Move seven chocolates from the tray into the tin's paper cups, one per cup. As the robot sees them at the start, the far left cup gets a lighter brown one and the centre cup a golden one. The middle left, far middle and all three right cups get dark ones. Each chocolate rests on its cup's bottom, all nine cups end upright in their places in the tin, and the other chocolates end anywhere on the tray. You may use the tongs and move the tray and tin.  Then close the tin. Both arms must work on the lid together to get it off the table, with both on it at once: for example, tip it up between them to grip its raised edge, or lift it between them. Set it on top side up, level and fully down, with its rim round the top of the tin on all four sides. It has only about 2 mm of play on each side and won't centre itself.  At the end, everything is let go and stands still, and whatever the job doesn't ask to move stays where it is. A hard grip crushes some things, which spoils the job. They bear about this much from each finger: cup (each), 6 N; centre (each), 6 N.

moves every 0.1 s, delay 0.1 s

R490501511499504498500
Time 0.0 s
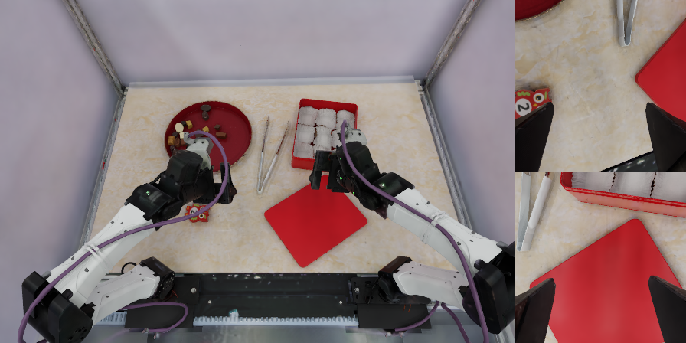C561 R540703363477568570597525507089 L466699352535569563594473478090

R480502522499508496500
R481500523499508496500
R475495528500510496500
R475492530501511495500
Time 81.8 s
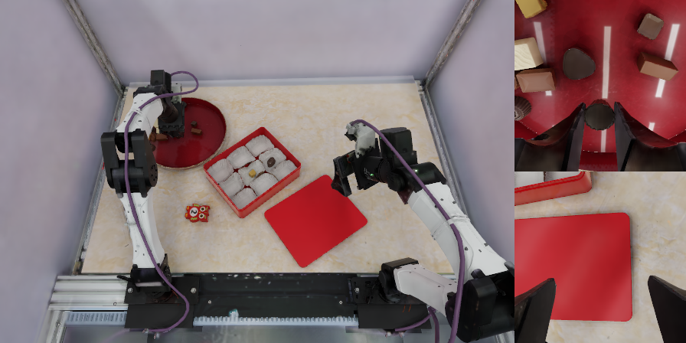C561 R551699360453571553583515554088 L422724418500593537600499501028

L521439480499494499490
L532450474497491499504
L537461471496490500500
L541468470497489499490
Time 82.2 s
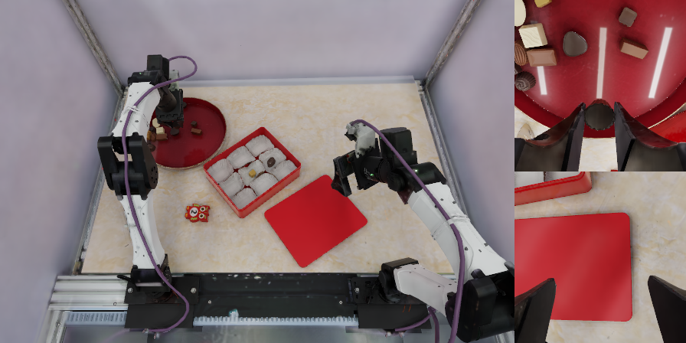C561 R551699360453571553583515554088 L427712415501593536600497505028

L540470473499487499490
L537472476501485498504
L538475475501485498500
L540479475500485498490
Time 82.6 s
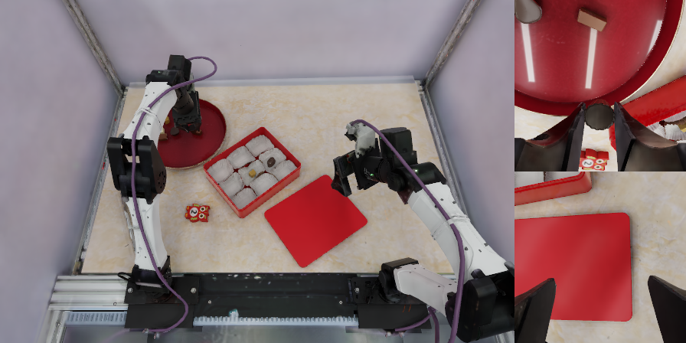C561 R551699360453571553583515554088 L441709409501595532599495513028

L540480476500485498490
L541480477501485498504
L540480476501485498500
L539479477501484498490
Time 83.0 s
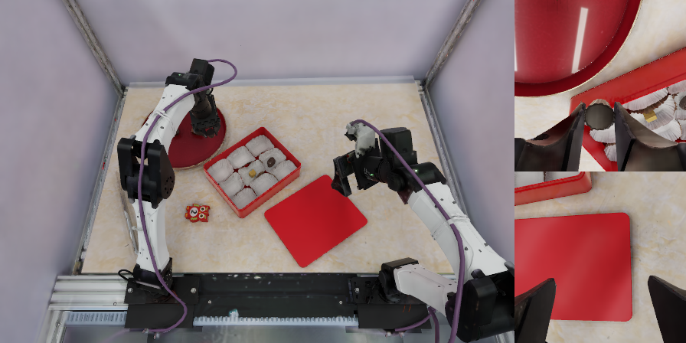C561 R551699360453571553583515554088 L456709404501595530597492522028

L538480479501484498490
L538483480500484498504
L538485483500485498500
L538486484500485499490
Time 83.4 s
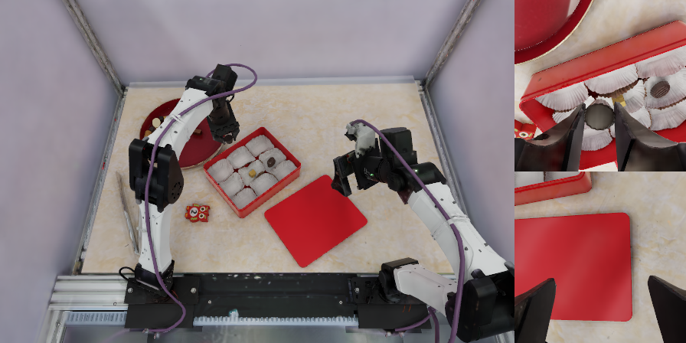C561 R551699360453571553583515554088 L470709398501596527594489533028

L539490485500485499490
L539497483498485500504
L538499481497485500500
L538496482498485500490
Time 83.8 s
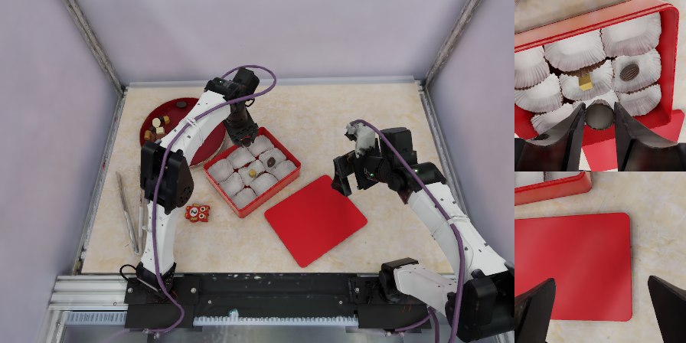C561 R551699360453571553583515554088 L484708394503596527590486542028

L537493482499485499490
L537494483500485499504
L535497483500486499500
L531500486500487500490
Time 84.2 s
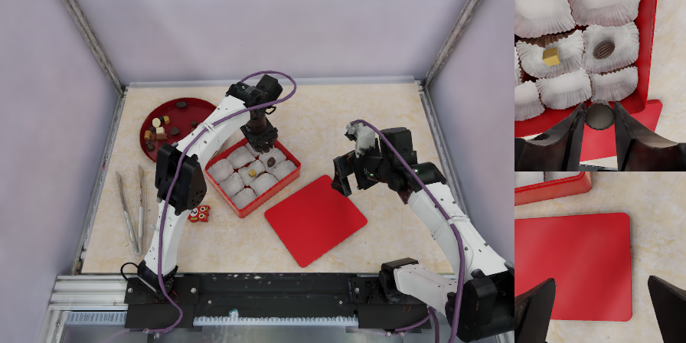C561 R551699360453571553583515554088 L499709389504597525584483551028

L523500489500488501490
L515503493500491501504
L507504496501493501500
L503506498501495501490
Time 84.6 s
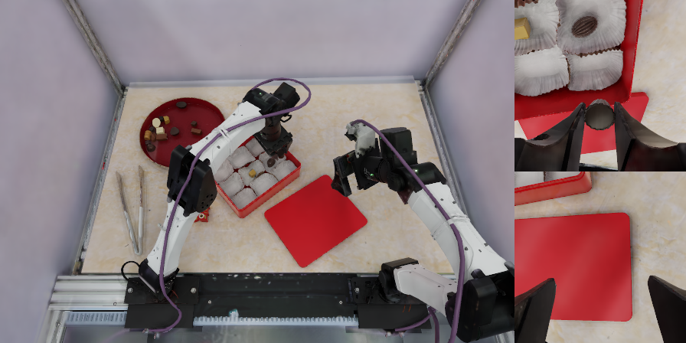C561 R551699360453571553583515554088 L508711385505597523579482558028

L503507498501496501490
L504507497501497500504
L505505497
L506505496502499500490
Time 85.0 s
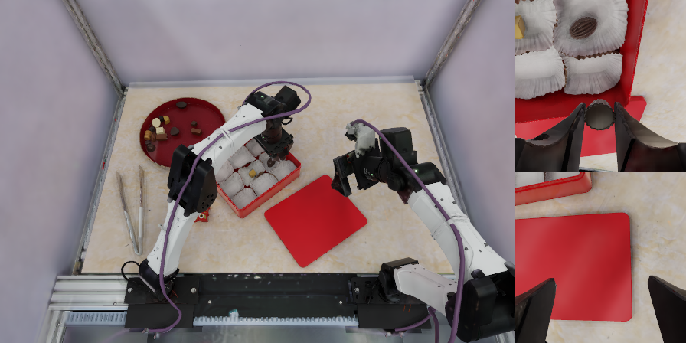C561 R551699360453571553583515554088 L509715386505597523577482561028

L507502497
L507500497502499499504
L505497497
L502496497501499500490
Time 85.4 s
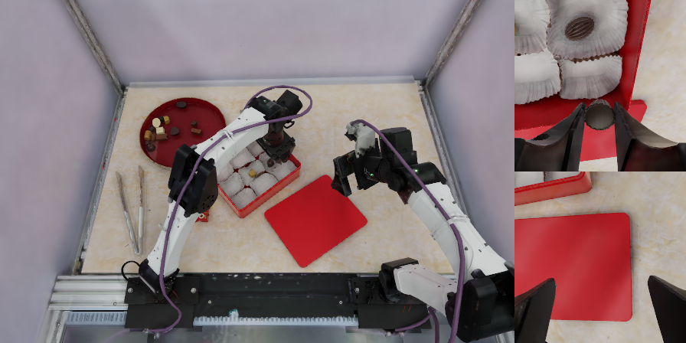C561 R551699360453571553583515554088 L510717385506597524577481561028

L501495496
L500495496501500500504
L500495495
L500495496500500501490
